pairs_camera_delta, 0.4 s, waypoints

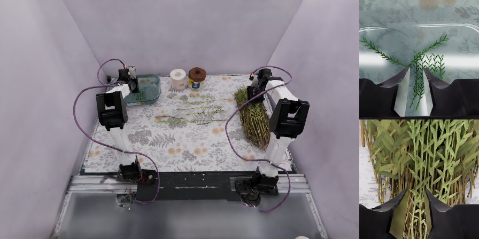R 441 -104 971, 2 14 99, 100 -3 -1, 26. L -298 -205 1055, -2 -31 95, 100 -6 0, 22. Camera 850, -3 -51 -86

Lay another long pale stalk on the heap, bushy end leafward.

R: position x=-32 y=-19 z=-47 rotation rx=+0.0 ry=-1.9 rz=-3.1 grip=-1 | L: position x=-1 y=-31 z=-53 rotation rx=-0.2 ry=+0.0 rz=+0.0 grip=+1
